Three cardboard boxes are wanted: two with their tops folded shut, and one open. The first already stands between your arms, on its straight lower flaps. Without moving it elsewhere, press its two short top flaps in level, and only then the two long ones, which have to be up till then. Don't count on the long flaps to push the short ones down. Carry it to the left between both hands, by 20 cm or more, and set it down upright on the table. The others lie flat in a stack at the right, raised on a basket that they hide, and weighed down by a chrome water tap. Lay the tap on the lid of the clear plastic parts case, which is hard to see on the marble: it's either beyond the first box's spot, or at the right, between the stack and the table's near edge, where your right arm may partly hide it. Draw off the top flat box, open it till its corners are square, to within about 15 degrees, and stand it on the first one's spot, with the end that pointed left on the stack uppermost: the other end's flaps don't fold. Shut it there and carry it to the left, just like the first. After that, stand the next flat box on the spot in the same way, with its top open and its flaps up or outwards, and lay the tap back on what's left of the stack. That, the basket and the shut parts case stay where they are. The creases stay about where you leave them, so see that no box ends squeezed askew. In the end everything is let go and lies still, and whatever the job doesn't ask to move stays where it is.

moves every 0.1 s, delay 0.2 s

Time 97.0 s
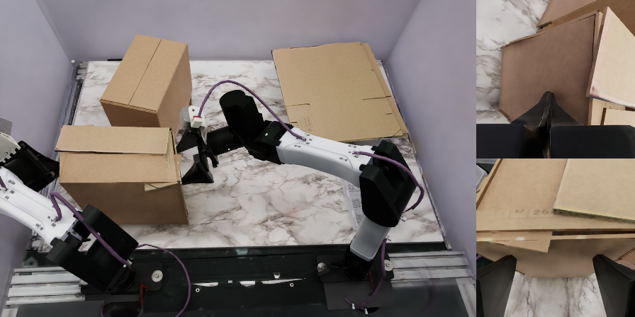C560 R471681348406527481482506598088 L404680348518558579577441525000

R496498515504508502500 L518499495498501489500
R496498515504507501500 L519499496498502489500
R497499513504506501500 L519499496498502489500
R497499513504506501500 L519499496498502489500
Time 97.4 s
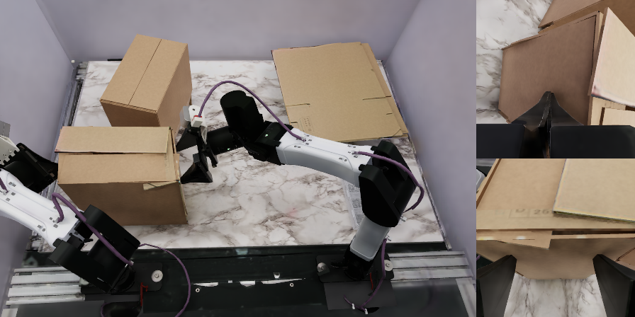C560 R470681349405525482483506598088 L404680347517558580576441526000

R497499513504506501500 L519499496498502489500
R497498515504509501500 L519499496498502489500
R497498517504512501500 L520499496498502489500
R497498517504514501500 L520499496498502489500
R497498516505515500500 L520499495498502488500
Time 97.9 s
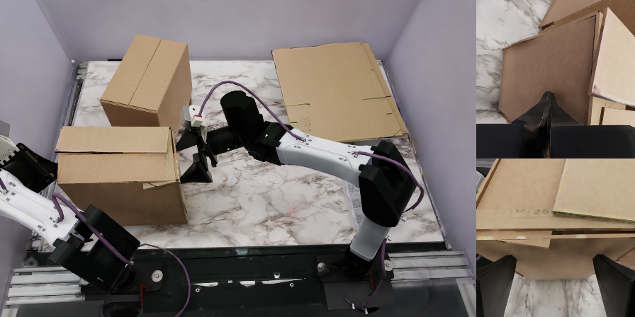C560 R470681349405525483484506599088 L404680348517558580577441526000

R498496513505513500500 L521500495498502488500
R500495510505512500500 L521500494497502487500
R511495510505509500500 L517500493497503487500
R522495509505507500500 L512500491497504487500
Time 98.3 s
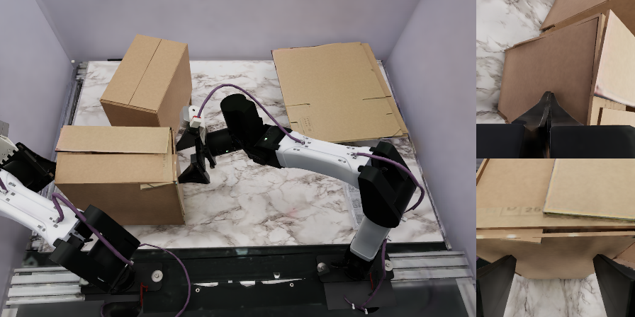C560 R469682350404525488489506599089 L403680348516557580577442526000

R534495510504505500500 L507496490496501484500
R543490507503502501500 L498491490495498486500
R547483507503500502500 L493475492496494491500
R548479503503498502500 L492462495497492496500
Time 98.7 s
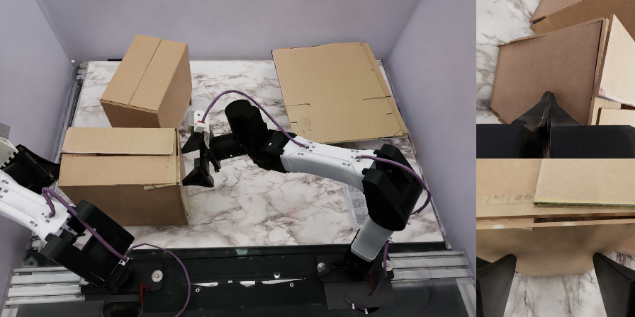C560 R474686351404528494496506600089 L405680347524556579570434525000

R546481498502496501500 L494454496497490498500
R535488494501496500500 L496465497497492498500
R536492500501499498500 L499468498499494501500
R538495507502502496500 L502469499501497505500
